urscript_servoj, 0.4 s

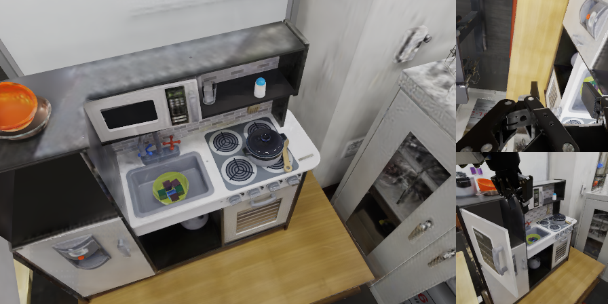R joints 19 12 20 -80 -17 83 121, 508 286 380, 6 -27 -96, 99 11 3, 50. Camera 224 -4 867, 57 -23 -79, -38 -92 -1
servoj([0.3332, 0.2026, 0.3415, -1.3960, -0.3017, 1.4500, 2.1135])
rq_move(113)

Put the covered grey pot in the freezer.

servoj([0.2041, 0.0462, 0.2616, -1.7753, -0.3209, 1.7388, 1.9988])
